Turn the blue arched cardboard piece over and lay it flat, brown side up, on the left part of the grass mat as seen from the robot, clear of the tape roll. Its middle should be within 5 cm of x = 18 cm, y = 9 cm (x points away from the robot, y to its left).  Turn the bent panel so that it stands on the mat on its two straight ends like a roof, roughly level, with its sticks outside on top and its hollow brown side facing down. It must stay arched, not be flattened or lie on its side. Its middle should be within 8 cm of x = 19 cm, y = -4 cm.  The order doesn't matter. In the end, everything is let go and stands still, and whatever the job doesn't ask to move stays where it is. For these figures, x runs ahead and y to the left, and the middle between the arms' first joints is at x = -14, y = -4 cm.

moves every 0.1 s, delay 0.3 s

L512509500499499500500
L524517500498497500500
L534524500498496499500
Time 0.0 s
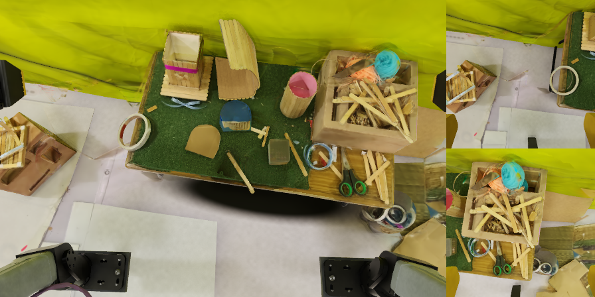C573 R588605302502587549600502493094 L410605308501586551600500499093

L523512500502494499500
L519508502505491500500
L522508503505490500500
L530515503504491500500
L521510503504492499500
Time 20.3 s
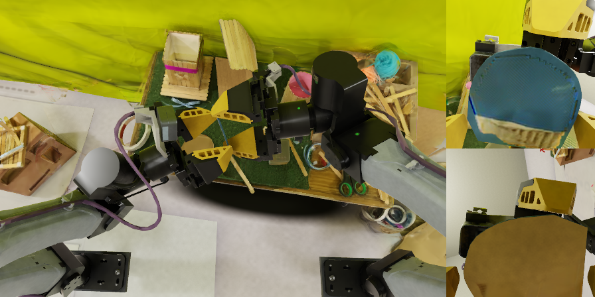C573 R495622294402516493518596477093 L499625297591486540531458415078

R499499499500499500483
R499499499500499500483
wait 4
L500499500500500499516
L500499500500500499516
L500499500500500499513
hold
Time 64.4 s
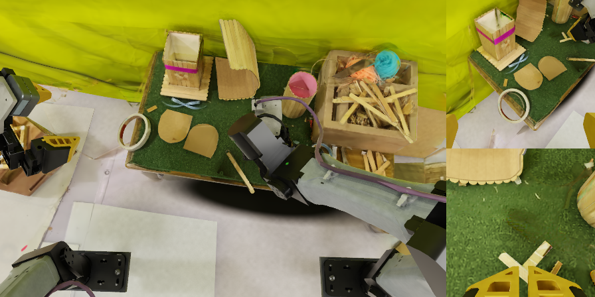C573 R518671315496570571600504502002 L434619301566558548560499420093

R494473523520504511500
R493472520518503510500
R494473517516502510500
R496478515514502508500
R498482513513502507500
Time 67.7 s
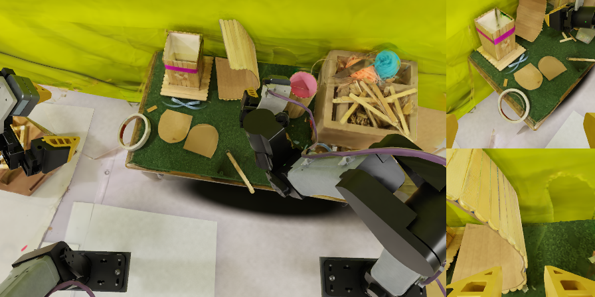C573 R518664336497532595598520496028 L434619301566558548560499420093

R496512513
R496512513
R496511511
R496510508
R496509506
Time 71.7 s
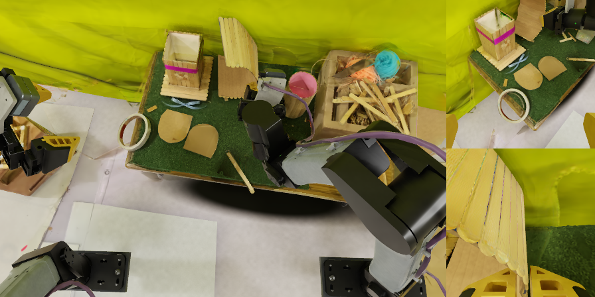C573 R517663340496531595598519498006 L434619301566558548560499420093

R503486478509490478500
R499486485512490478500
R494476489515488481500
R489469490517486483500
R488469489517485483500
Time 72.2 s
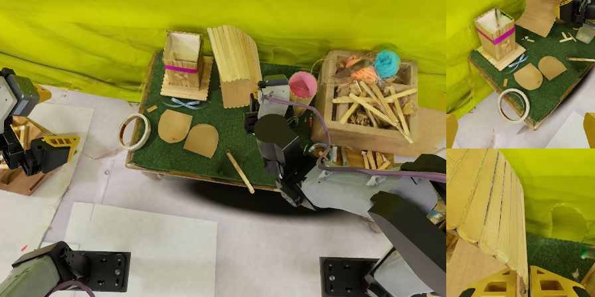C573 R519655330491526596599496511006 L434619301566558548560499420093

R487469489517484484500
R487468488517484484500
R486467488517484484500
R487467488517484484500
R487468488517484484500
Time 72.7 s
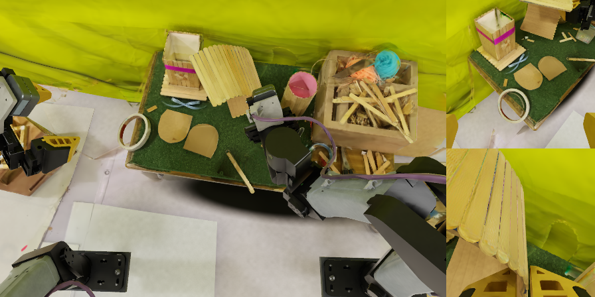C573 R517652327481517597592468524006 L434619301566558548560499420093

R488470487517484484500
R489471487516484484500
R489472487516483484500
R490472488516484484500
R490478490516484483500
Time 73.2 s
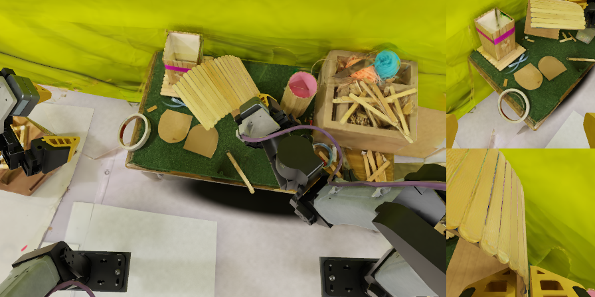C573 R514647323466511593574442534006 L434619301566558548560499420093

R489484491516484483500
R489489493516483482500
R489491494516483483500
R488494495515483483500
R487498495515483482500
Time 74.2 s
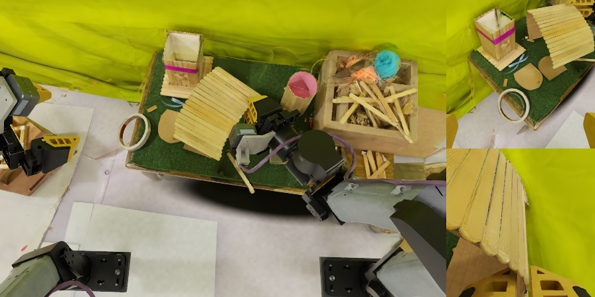C573 R509645320439509579524407529006 L434619301566558548560499420093

R489500500508489489500
R488502500508489487500
R488505499508488485500
R490505500506490487500
R492504500503492492500
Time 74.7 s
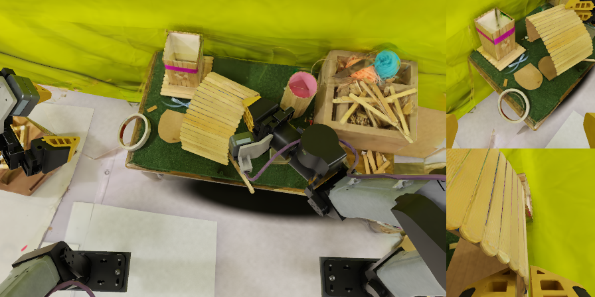C573 R506646319431511572505402519006 L434619301566558548560499420093

R494502500501495496500
R494500500500496498500
R495499501
R496499502
R497498502
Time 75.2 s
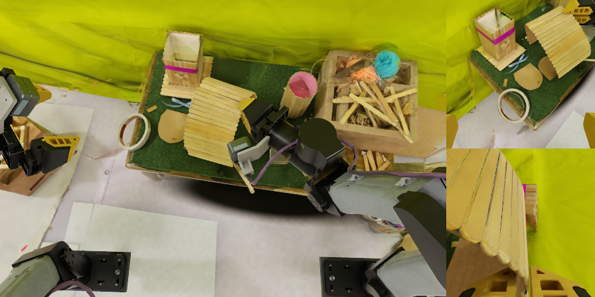C573 R505648318428514568493401514006 L434619301566558548560499420093

R498500501
hold
hold
hold
hold
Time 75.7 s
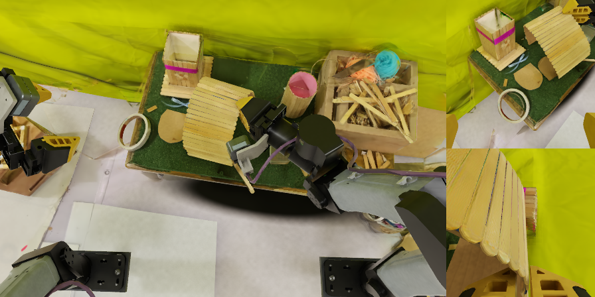C573 R504647319426515566492401514006 L434619301566558548560499420093

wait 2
R501503500499500501500
R501506500
R501508500498500501500
R502506500
R503503500499501503500
R503503500500501504500
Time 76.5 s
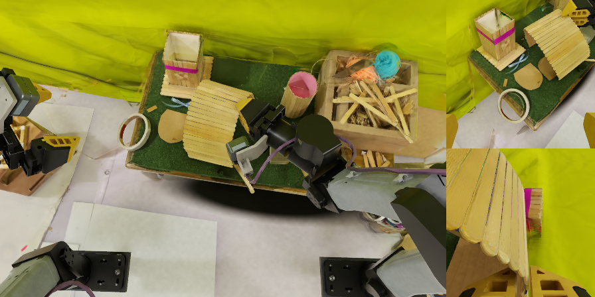C573 R504651319426518565491402517006 L434619301566558548560499420093

R503503499500501503500
R503502498
R503501497
R503501497
R503501497
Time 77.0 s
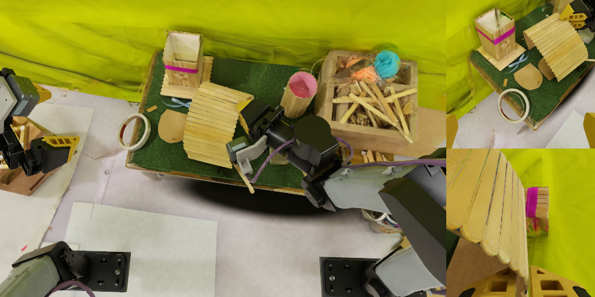C573 R504652319426517565492402517006 L434619301566558548560499420093

R503501497
R503501498
R502501499
hold
hold
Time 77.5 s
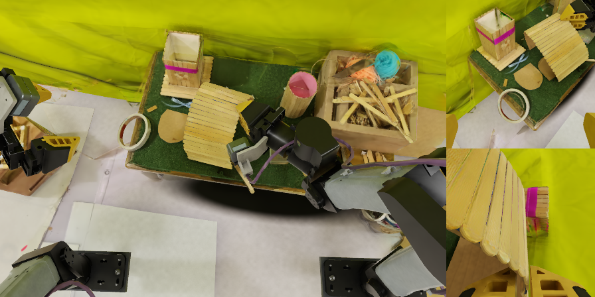C573 R504652319426517566493402518006 L434619301566558548560499420093

hold
R503500500500500500514
R505500500500500500511
R505503499500500500506
R504504497
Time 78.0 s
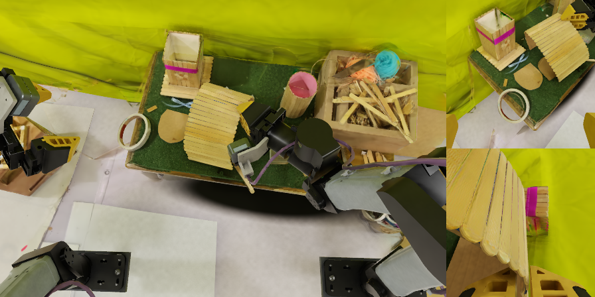C573 R505652319427516566494402518010 L434619301566558548560499420093

R503505497
R503507497
R502506498
R500503498
R499500498
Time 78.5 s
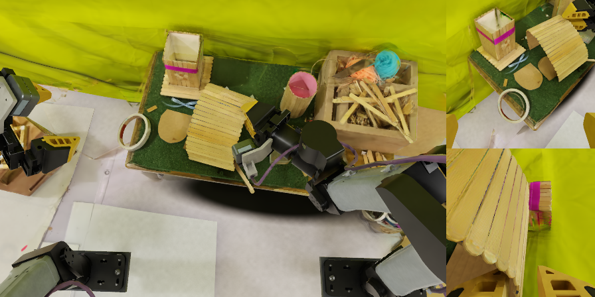C573 R507654318427517567494402518017 L434619301566558548560499420093

R499500498
R499501498
hold
hold
hold
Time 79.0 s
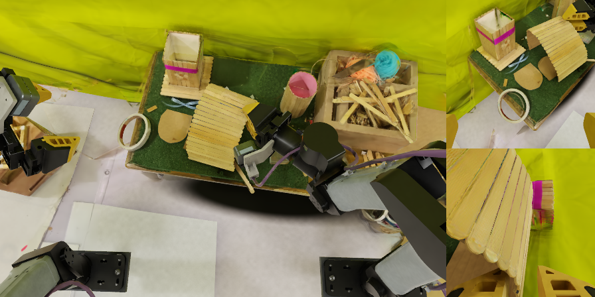C573 R507655318427516566495402518017 L434619301566558548560499420093

R501502498499499499523
R504502496499499499523
R514501488499499498512
R523499480498500497500
R522480480496500494500
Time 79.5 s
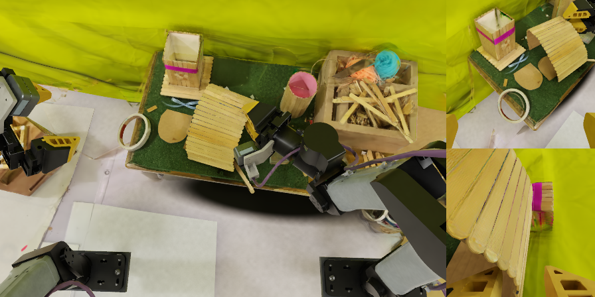C573 R508655317426516566494402518039 L434619301566558548560499420093

R516461485494499490500
R510452489490499486500
R510461490483499481500
R508492491481499482500
R509518489481500484500
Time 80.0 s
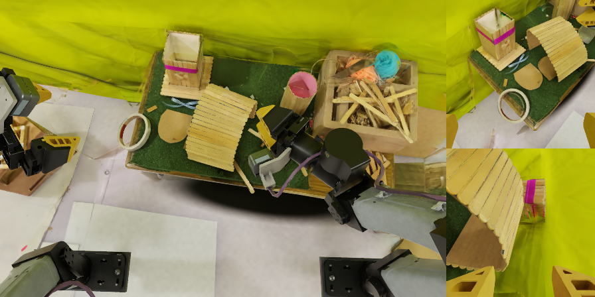C573 R515642312427518566492402518039 L434619301566558548560499420093

R509531489484500487500
R506520492490500491500
R504506496496500494500
R503500498499500496500
R502497500
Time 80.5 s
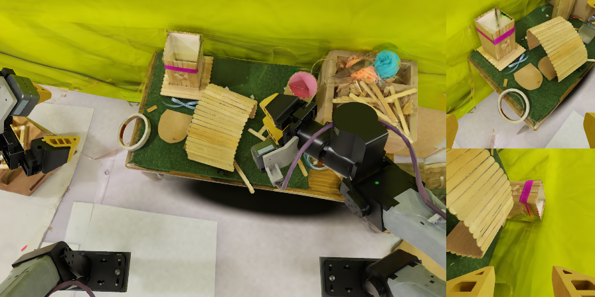C573 R516640310430537561480408532039 L434619301566558548560499420093

R501494501
R501492502
R501492501
R501495501
R501498501
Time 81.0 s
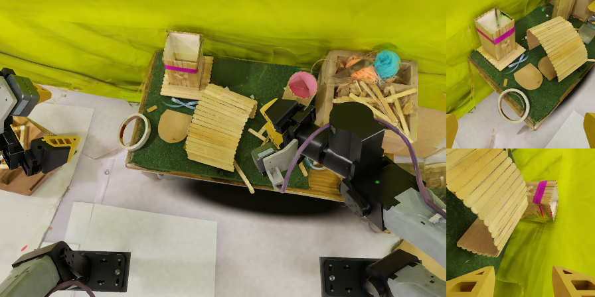C573 R516641309431541560476409534039 L434619301566558548560499420093

hold
hold
hold
hold
hold
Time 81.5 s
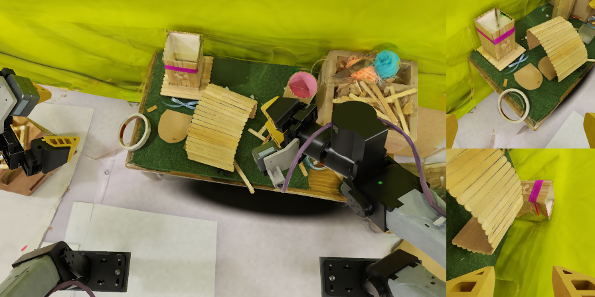C573 R517640309431540561476409533039 L434619301566558548560499420093

hold
hold
hold
hold
hold
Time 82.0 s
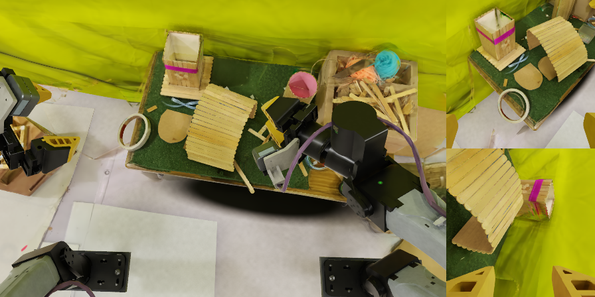C573 R517640309431540561476409533039 L434619301566558548560499420093

hold
hold
hold
hold
hold
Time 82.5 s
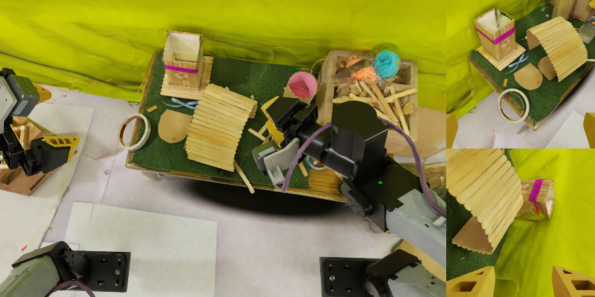C573 R517640309431540561476409533039 L434619301566558548560499420093

done
